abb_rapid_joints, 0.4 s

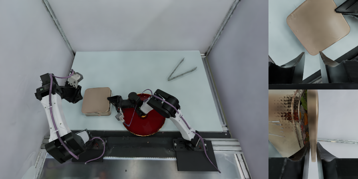R joints 54 135 63 65 -36 -94, 270 201 75, -2 100 -10, -1 10 100, 13. L joints 28 64 68 -71 34 54, 223 348 220, 55 -34 -76, -53 -85 0, 30. Camera -169 6 959, 51 3 -86, 2 -100 -2
T_ROB_R: MoveAbsJ [54.2,134.6,62.9,65.2,-36.2,-94.3], vmax, fine, tool0;
T_ROB_R: g_MoveTo 12.9;
T_ROB_L: MoveAbsJ [27.9,64.4,68.3,-71.5,33.9,54.1], vmax, fine, tool0;
T_ROB_L: g_MoveTo 29.6;

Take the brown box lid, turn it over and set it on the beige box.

T_ROB_R: MoveAbsJ [53.4,133.9,62.4,65.0,-36.8,-94.5], vmax, fine, tool0;
T_ROB_R: g_MoveTo 0.0;
